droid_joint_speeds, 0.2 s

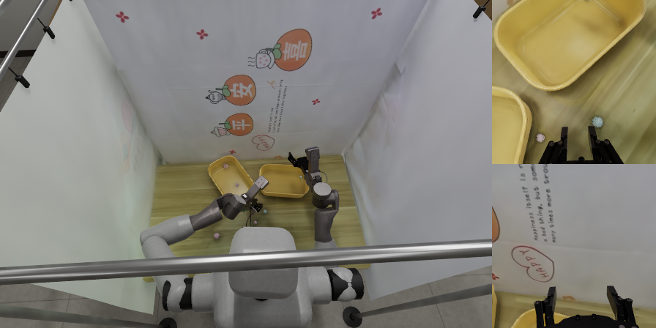R joints 10 9 2 -115 4 50 11, 573 -222 250, 95 17 -28, 17 -99 -3, 70. L joints -54 31 75 -107 -88 54 37, 421 -31 73, 37 -43 -82, -76 -65 0, 27. Camera -115 32 1295, 53 -1 -85, -5 -100 -2

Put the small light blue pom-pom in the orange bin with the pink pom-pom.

[0.00, 0.00, 0.00, 0.00, 0.00, 0.00, 0.00, 0.00, 0.13, -0.03, 0.20, -0.20, 0.24, -0.16, -0.08, 0.61]
